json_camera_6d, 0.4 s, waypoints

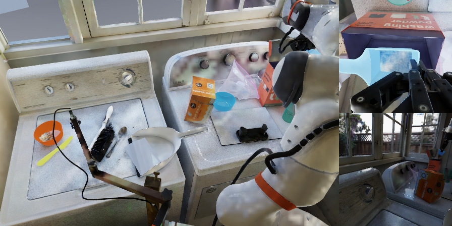R 548 -251 1005, 8 46 89, -99 17 1, 2. Camera 869, 2 -68 -73
{"arm": {"position": [0.548, -0.251, 1.005], "rotation": [0.147, 0.874, -0.463, -0.986, 0.168, 0.005], "gripper": 0.002}}

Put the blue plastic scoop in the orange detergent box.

{"arm": {"position": [0.552, -0.228, 1.084], "rotation": [0.147, 0.874, -0.462, -0.986, 0.168, 0.004], "gripper": 0.001}}
